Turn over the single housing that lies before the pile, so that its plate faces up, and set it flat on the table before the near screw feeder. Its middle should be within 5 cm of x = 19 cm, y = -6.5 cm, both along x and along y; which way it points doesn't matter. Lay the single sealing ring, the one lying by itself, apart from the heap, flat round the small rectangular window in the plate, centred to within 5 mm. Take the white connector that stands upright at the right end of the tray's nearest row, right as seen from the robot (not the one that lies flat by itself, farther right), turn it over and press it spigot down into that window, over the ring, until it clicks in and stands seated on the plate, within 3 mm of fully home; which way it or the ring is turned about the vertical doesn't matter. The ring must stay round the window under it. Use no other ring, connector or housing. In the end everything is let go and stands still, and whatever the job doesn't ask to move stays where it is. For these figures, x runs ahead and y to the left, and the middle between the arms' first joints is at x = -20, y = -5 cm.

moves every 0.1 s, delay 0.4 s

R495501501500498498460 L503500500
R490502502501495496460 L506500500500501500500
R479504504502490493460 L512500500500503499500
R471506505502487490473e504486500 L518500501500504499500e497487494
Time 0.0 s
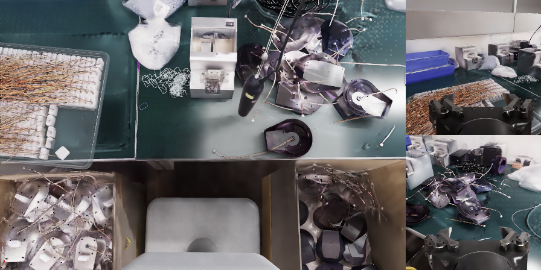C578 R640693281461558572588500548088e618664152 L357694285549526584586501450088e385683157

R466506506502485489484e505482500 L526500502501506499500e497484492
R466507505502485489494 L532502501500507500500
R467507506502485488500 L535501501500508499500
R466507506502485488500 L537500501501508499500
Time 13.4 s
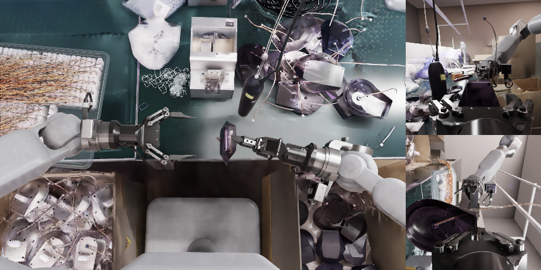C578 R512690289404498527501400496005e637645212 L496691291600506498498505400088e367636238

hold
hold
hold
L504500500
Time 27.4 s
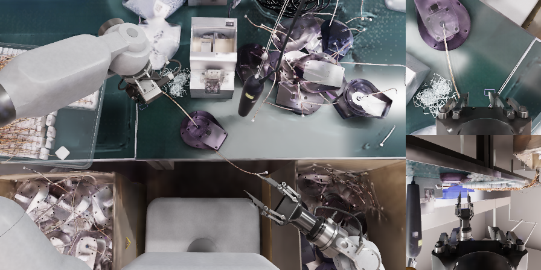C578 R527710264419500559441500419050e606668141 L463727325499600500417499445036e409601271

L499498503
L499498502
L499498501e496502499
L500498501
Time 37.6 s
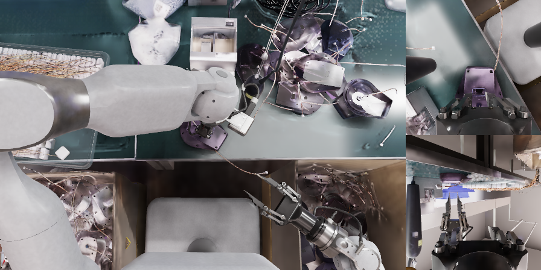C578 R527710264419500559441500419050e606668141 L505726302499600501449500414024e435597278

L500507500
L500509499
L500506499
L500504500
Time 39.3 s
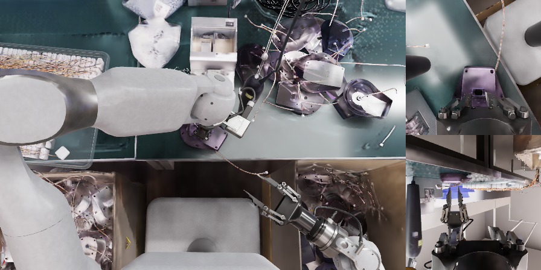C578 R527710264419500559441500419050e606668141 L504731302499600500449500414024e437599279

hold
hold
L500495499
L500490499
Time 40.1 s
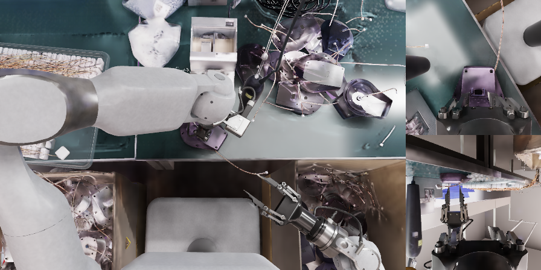C578 R527710264419500559441500419050e606668141 L504731302499600500448499414033e437599279

L472494496502506502492
L473497495503507502500
L468499495504509501500
L462500494503509502500
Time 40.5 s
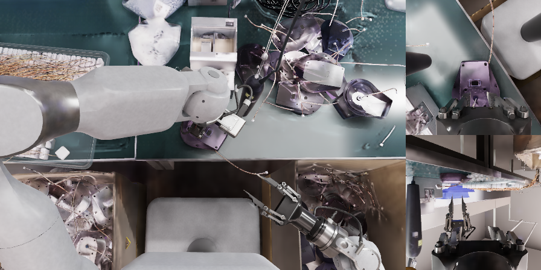C578 R527710264419500559441500419050e606668141 L499723302498600502443501418027e432593274

L476500496502505501500
L478499496502505501500
L470499496503509502500
L463500495503510502500
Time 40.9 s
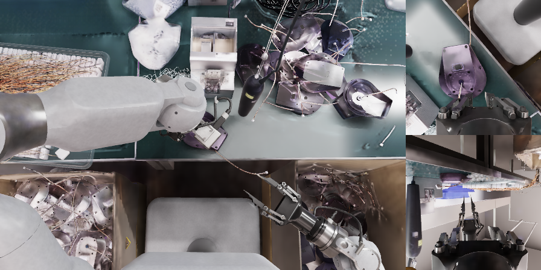C578 R527710264419500559441500419050e606668141 L487722301497600507434503425022e424589268

L477500495502505501500
L477499495502505501500
L470499497503509501500
L463500495503509502500e470500477
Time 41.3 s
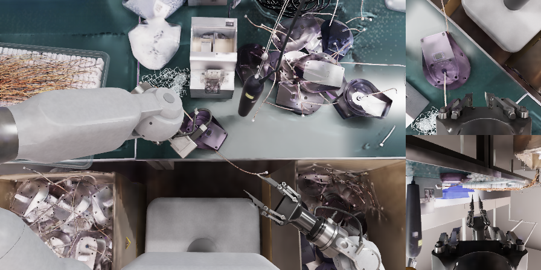C578 R527710264419500559441500419050e606668141 L475723299496599512425504434022e417587263

L477500495502505501500e480501485
L479500494502505501500
L470499497504508501500
L464500494503509501500
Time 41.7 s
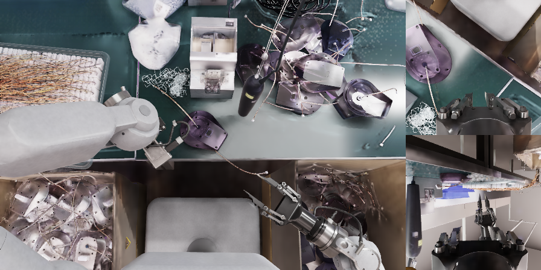C578 R527710264419500559441500419050e606668141 L464723298495599516418505443022e409585256

L478500495501505501500
L478499495502504501500
L470499496504508502500e473506471
L464501493503509502500e469509464
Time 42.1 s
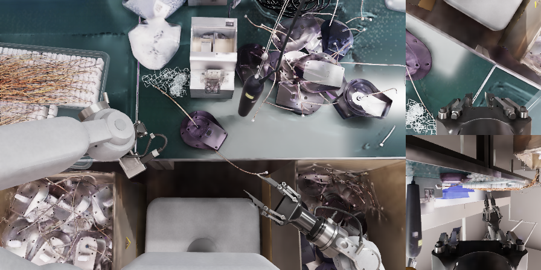C578 R527710264419500559441500419050e606668141 L453723297496598521412506453022e400585249

L479500495501505500500
L479499497502504500500
L470499497504508501500
L465501494504509501500
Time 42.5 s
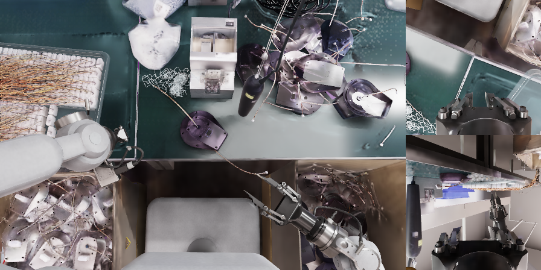C578 R527710264419500559441500419050e606668141 L441723296495597525407505463022e392586239

L479500496502505501500
L478500496502504501500
L471500497503508501500
L464500494503508501500e490505462
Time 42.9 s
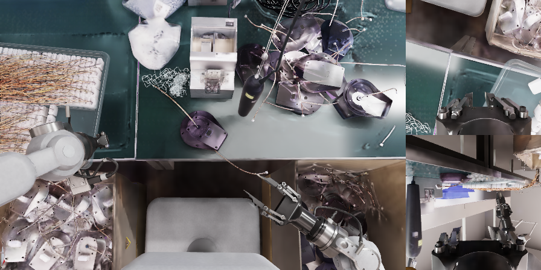C578 R527710264419500559441500419050e606668141 L430724294497595530403505474022e384588227

L476499498503504501500e493504475
L477499499503504501500
L470499499504508501500
L460500497504508502500
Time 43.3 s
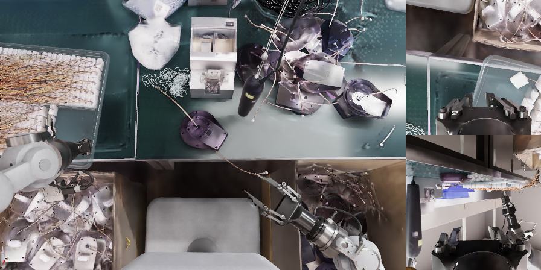C578 R527710264419500559441500419050e606668141 L419724292499594533401504486022e380589216

L473500498502504502500
L477500497501503502500
L477499499502506501500
L474499499503504501500
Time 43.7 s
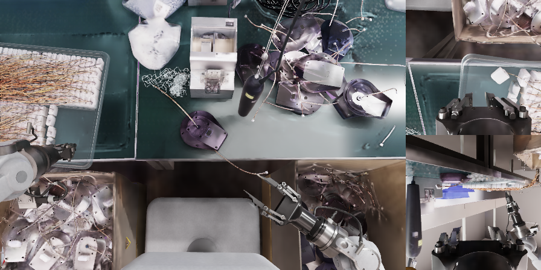C578 R527710264419500559441500419050e606668141 L409724291502593538400504498022e380589207

L478498500503503501500
L483499499502503501500
L487499501
L489499501501501501500
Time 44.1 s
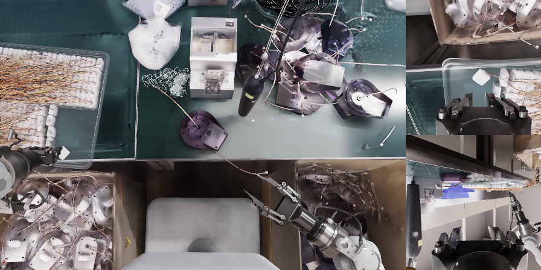C578 R527710264419500559441500419050e606668141 L400725290504592539400502506022e381587203

L491498502501502501500
L490498502502502501500
L491498502
L491499500501502501500
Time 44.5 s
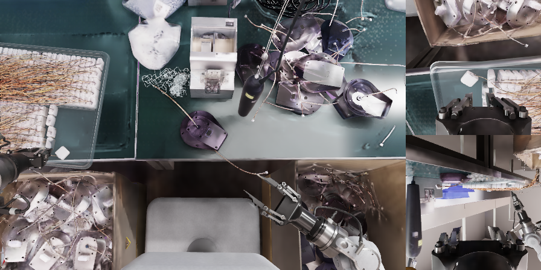C578 R527710264419500559441500419050e606668141 L394725289505591541400501510022e382586201

L492498501
L494498502
L497498503
L499498502
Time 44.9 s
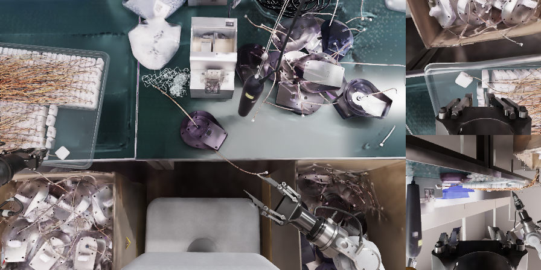C578 R527710264419500559441500419050e606668141 L391725288506591542401500513022e382586201

L499498502
L499499502
L500499502
hold
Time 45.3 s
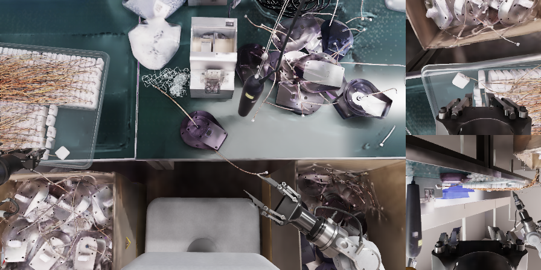C578 R527710264419500559441500419050e606668141 L390725288505591542401500514022e382586201

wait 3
L499503499
L498505497500498500500
L496510495500497500500
L497512494500497500500
L499510494
L501510495
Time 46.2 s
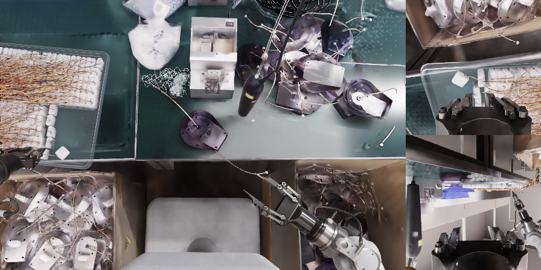C578 R527710264419500559441500419050e606668141 L390725289505590543401499514022e382586201

L501510496
L501509496
L500508498
L500509498
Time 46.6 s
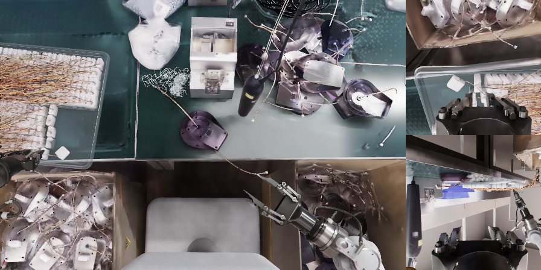C578 R527710264419500559441500419050e606668141 L387728288503590544400499510022e381588201

L500508498
L500507498
L500506499
L500504499
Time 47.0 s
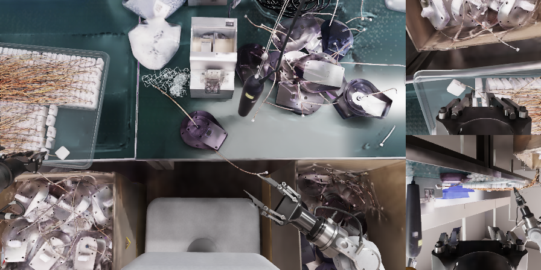C578 R527710264419500559441500419050e606668141 L388731287503590543400499510022e379590202

L500502499
hold
hold
hold
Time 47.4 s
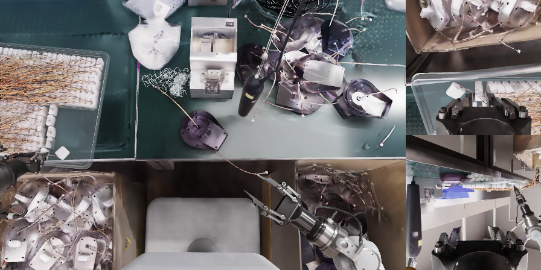C578 R527710264419500559441500419050e606668141 L388733287503590543400499510022e378591203

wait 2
L500500500500499499478
L500500500500499499478
L500500500500500500488
L500500500500500500488
L500500500500500500488
L500497500
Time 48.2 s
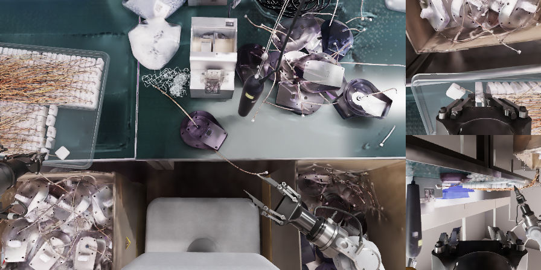C578 R527710264419500559441500419050e605668141 L388734287503590543400499510013e378591203

L500494500
Re489509493 L501485499
Re485511492 L504478498
R501499502 L512474498
L520472497500502499490
L531480499499504496490
Re483512492 L535488502499505496490
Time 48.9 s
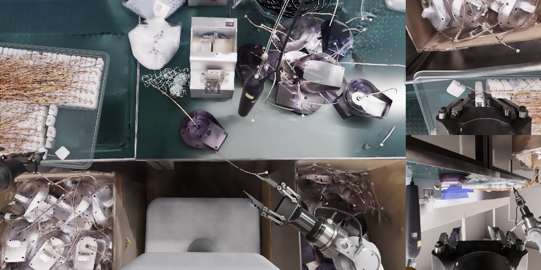C578 R527710264419500559441499419050e604669140 L388730287503590543400499509013e380589202

Re481514491 L535492503499505496490
L535493503498505496490
L537494503498505495490
L539496502498505495490
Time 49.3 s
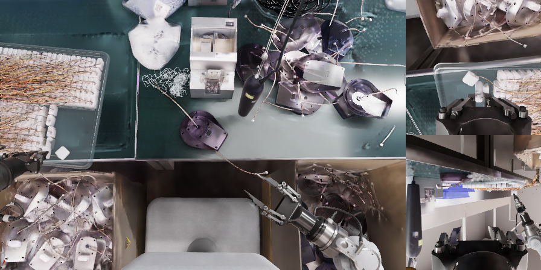C578 R527710264419500559441499419050e602670139 L396721286507591542401503512013e386583198

Re487509494 L526498500499504497490
Re486510494 L526498500499504497490
L533497501498505496490
L539496501498506495490e497503511
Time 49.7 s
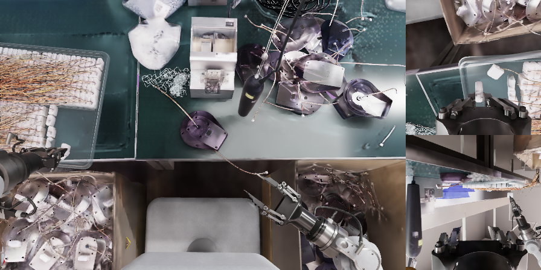C578 R527709264419500559441500419050e599673138 L410718287516591539402509518013e385583199

L525498500499503497490e499500508
R498500501 L525499499498503497490
R497500503e490510498 L532497501498505496490
R496499503e491511499 L538496501498506495490
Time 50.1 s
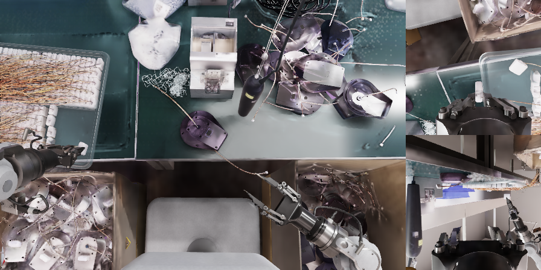C578 R527709264419500559441500419050e596675136 L422717288523590536404515524013e384585201

R497498502 L525498500499504497490
R493499504 L525498500499504497490
R490500508 L532497500498504496490
R489499509 L538496500498505496490
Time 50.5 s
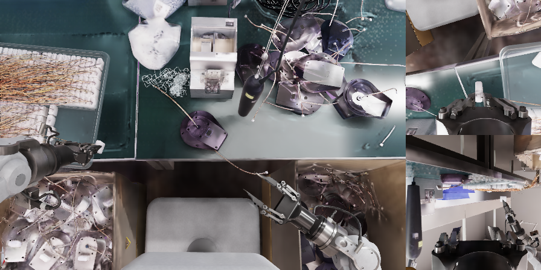C578 R527710265419501559441500419050e595677136 L434716289529590533406520528013e382586205

R493499505 L525498499499504497490
R492499506 L525498499499504497490
R489500509 L532497500498505496490
R487499509 L538497501498506495490
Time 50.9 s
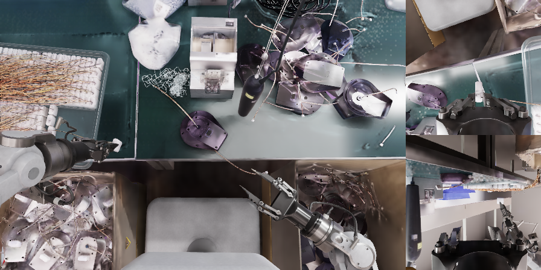C578 R525710268419501559441500419050e594680138 L446714290536589530409525533013e380589210

R492499505e507504508 L523498501498504497490
R492499506e509503509 L523498501499504498490
R489499508 L531497502499504497490
R488499509 L536497502498505496490
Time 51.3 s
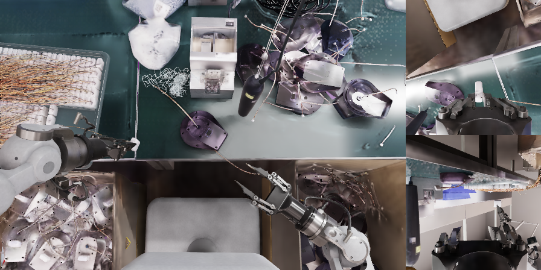C578 R522710270419501559441500419050e594684140 L456713289541587527412530537013e379590216

R492499506 L522498501498504497490
R492499506e508505510 L523498502499504497490
R490500509e510506513 L531497502499504496490
R488501509 L537496501498505496490e510503528
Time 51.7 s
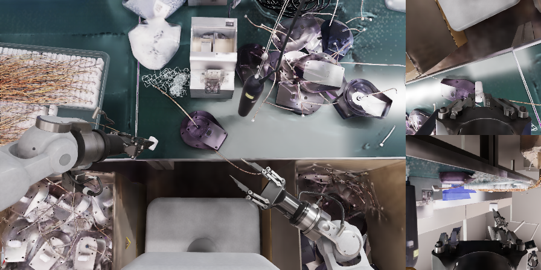C578 R518711274419501559441500419050e597687144 L469711290548585522417536542013e382591226

R492500505 L523498500498504498490e505504518
R493500505 L520498501499504498490
R492500506e508504511 L523498501499503497490
R492499506e510503512 L523498501499503497490
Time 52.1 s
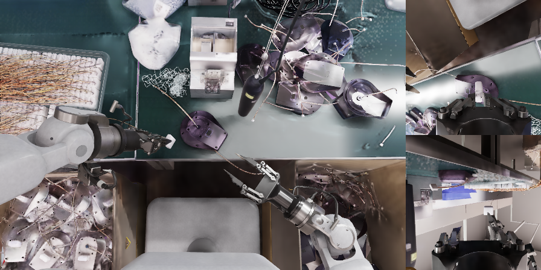C578 R515711278419500559441500419050e600689148 L481710291553583517421541545013e385590234

R493500504 L519499501499503498490
R495500504 L515499501499502498490
R496500503 L511499500
R497500502e508498507 L509499500500502499490
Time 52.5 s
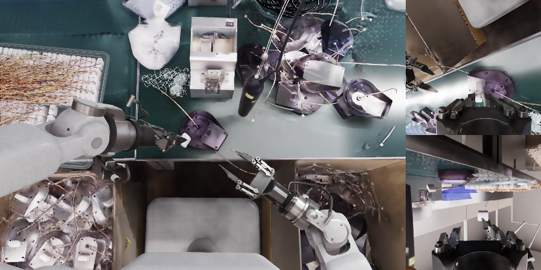C578 R512711280419501559441500419050e601692152 L490709291557581513425545548013e388591242

R497500502e510497508 L508499500
R497500501 L507500501
R497499501 L507500500499501499490
R497499501 L507500500e501504506
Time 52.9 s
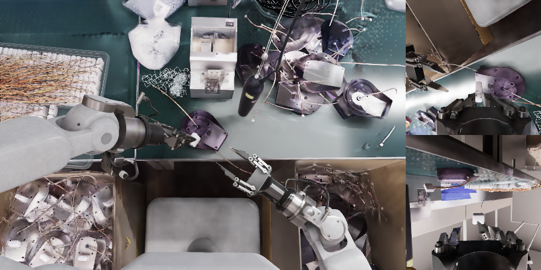C578 R510711282419500559441500419050e602693154 L495708291559580511427548549013e391591246

R497499501e507498507 L507500500
R498500501e509496508 L506499499499501499490
R498499500 L503500499
hold
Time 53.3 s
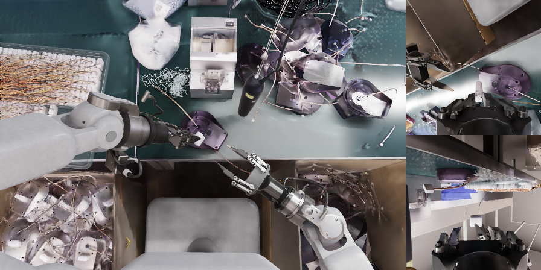C578 R510711282419500559441500419050e605692156 L498708292561579510429548551013e393591248

hold
hold
R496499502500499500492
R493499504500499500493
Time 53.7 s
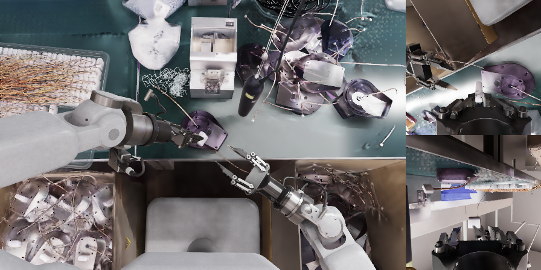C578 R509711283419501559441500419050e607691158 L500708292561578509429550550013e393592249

R487500508500500500495
R483500511
R489499507e508504517
R490499507e512501519
R488501507
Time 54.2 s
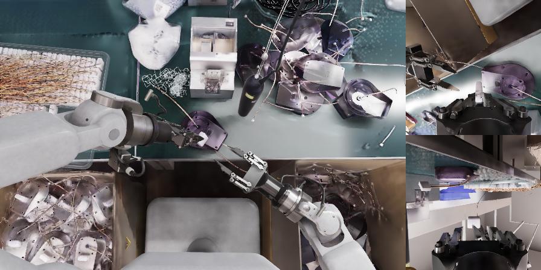C578 R507711284419500558442500419044e607693160 L500708292561578509429550551013e393592249

R488500507
R494500504
R495500503e508499512
R494501504e509499515
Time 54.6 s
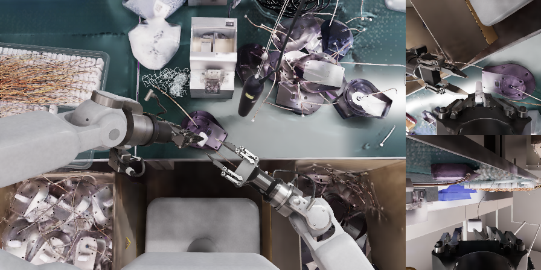C578 R503711287419500559441500419043e609696166 L500708292561578509430550551013e393592249

R494500503
R495500503
R496501504
R495501504e506500512
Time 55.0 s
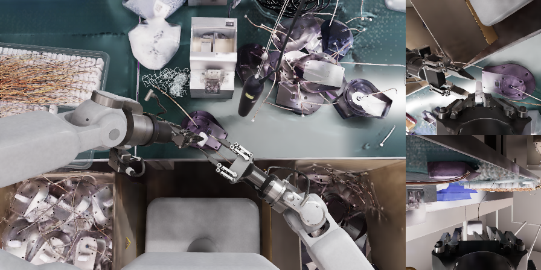C578 R499711290419500559441500419043e609698170 L500708292561578509430550551013e393592249

R495501503e508498514
R497500501
R499500500500499500460
R500500500500499500460
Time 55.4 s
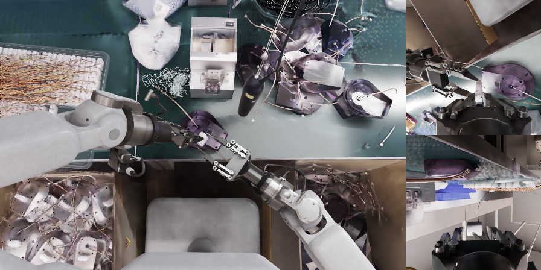C578 R497711291419500559441500419043e610700173 L500708292561578509430550551013e393592249

R500500500500499500471
R499500500500500500473
R499500500500500500473
R500500499500500500473
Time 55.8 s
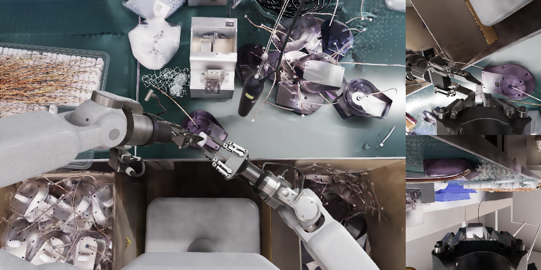C578 R496711292419500558442500419030e611699176 L500708292561578509430550551013e393592249

hold
hold
hold
hold
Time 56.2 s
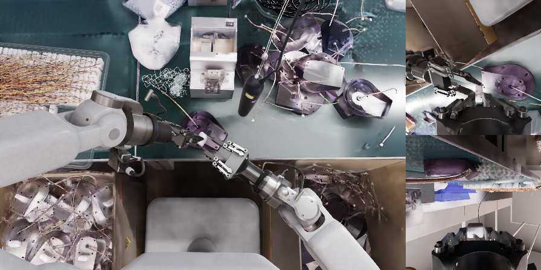C578 R496711292419500558442500419029e612699176 L500708292561578509430550551013e393592249

L500500500500500500520
L500500501500500500520
L500500501500500500516
L500500500500500500505
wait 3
L497497500
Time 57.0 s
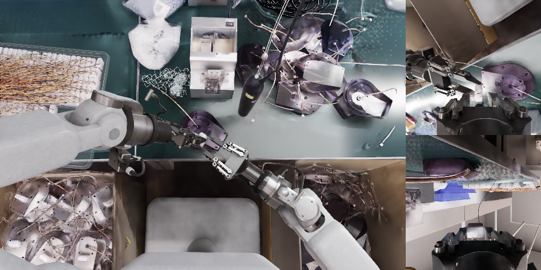C578 R496711292418500558442500418029e612699176 L500708292561578509430550551031e393592249

L495494499
L489486499
Re508495508 L485480498
R500500501485500510490e506496506 L482476499501500500540
R499499501470500520490 L480474499501500500540
R500500501463500526490 L481474499501500500540
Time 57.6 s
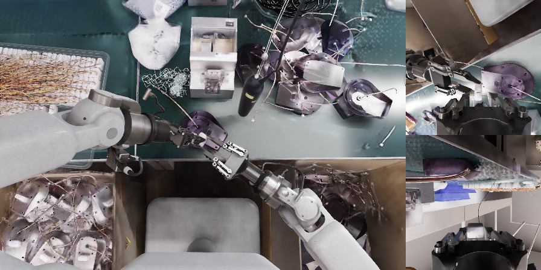C578 R496711292418500558442500418029e612699176 L498706291561579508430550551032e392592247

R500500500459500529490 L482475499501500500526
R501502501457500529490 L486481500501499500514
R501502501457501528490 L491487501501499500505e505487483
R501503501457501528490e491505493 L495494500e512482491
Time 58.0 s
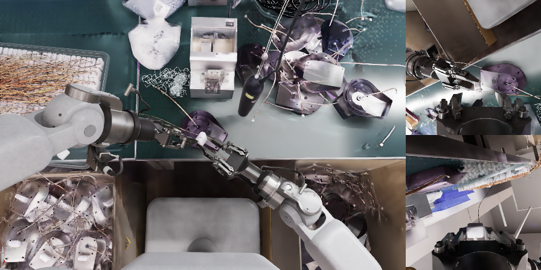C578 R495710292418500557446463424029e612699177 L491697290561579508430550551068e386591236

R500501499458500529490e492505494 L496499502
R500502499458499529490 L498500502
R500503500457499528490 L499499502e511488498
R500503500457500528490 Le514485498
